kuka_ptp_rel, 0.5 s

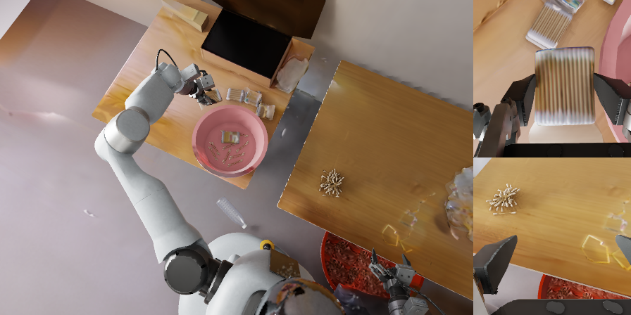R joints -120 72 73 135 24 -29 -34, 291 -338 196, 77 21 -60, 27 -96 0, 98. L joints 139 34 -60 -58 -81 2 43, 576 483 115, 36 -35 -86, -69 -73 0, 58. Camera 109 138 1314, 22 11 -97, 44 -90 -1

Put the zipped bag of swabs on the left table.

L: PTP_REL {A1 13.23, A2 5.91, A3 -3.53, A4 14.24, A5 -5.82, A6 -3.84, A7 2.49}
L: GRIP(35.8)
